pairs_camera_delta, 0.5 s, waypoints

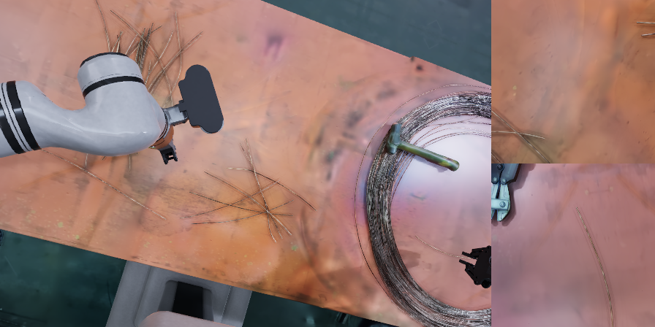R 525 227 706, -2 3 100, -37 93 -3, 13. L -156 -41 609, -10 7 99, 30 95 -4, 12. Camera 709, 15 -3 -99

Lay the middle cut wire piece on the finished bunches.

R: position x=+1 y=+1 z=+0 rotation rx=-0.2 ry=+0.1 rz=+0.2 grip=+1 | L: position x=+86 y=+59 z=+17 rotation rx=-2.6 ry=+0.0 rz=+32.2 grip=+1
